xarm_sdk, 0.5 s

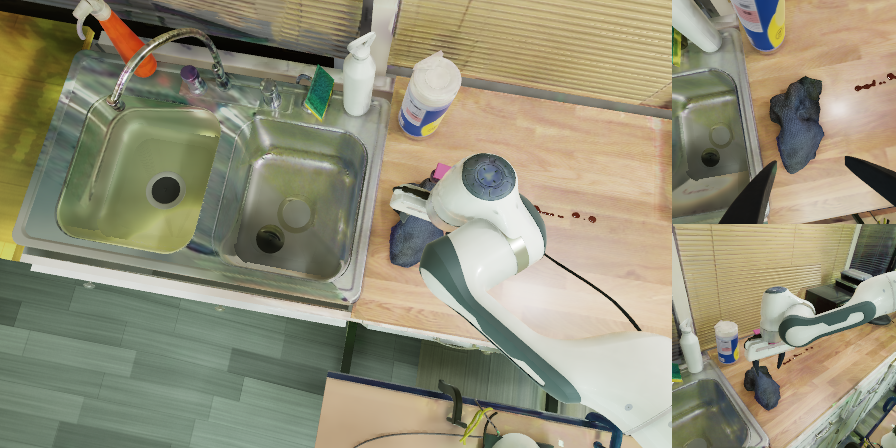R 498 345 150, 0 0 -100, -18 -98 0, 89. Camera 303 504 986, 19 3 -98, 17 -99 0
arm.set_servo_cartesian([497.6, 344.7, 149.6, -179.8, 0.1, -10.3])
arm.set_gripper_position(837)

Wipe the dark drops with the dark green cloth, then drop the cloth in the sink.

arm.set_servo_cartesian([533.8, 352.8, 95.9, -179.9, 0.0, -10.3])
arm.set_gripper_position(848)
